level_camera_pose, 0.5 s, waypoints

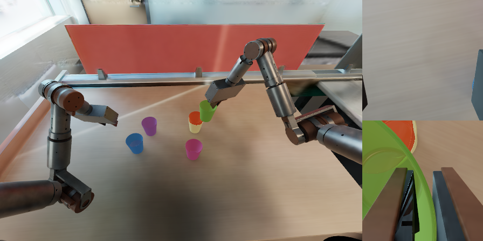R 162 477 539, -23 96 18, 88 12 47, 6. L -307 523 460, 15 91 39, 98 -9 -16, 46. Base. Head 0 47. Camera 678, 1 74 68, 100 -2 0
R541619385477596518588512547006 L423631365515591539598491484046 B500500500 E500500

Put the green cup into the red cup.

R530618392477596518588513547000 L423631365514591539598491484045 B500500502
